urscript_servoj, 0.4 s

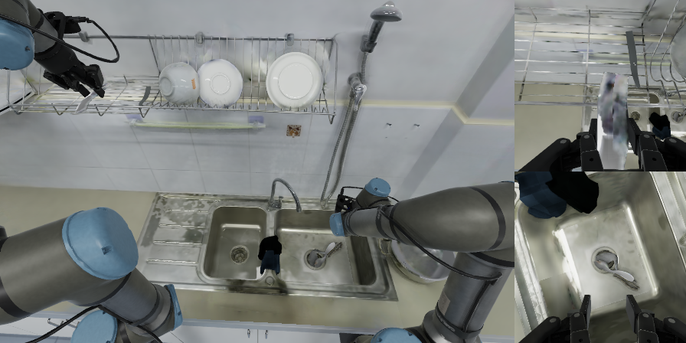R joints -79 -112 -128 -27 99 -62, 481 -374 157, 4 18 -98, 95 -30 -1, 46. L joints -61 -88 -60 -106 79 24, 513 449 770, 36 -5 -93, 4 -100 7, 39. Camera -104 -39 1162, 67 4 -75, 5 -100 0
servoj([-1.3786, -1.9504, -2.2295, -0.4766, 1.7308, -1.0751]) # right
rq_move(120) # right
servoj([-1.0581, -1.5326, -1.0465, -1.8512, 1.3756, 0.4263]) # left
rq_move(143) # left

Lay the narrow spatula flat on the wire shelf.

servoj([-1.3818, -2.2821, -2.0805, -0.3459, 1.5804, -1.6209]) # right
rq_move(121) # right
servoj([-1.1380, -1.8248, -0.7615, -1.7949, 1.4531, 0.3637]) # left
rq_move(254) # left
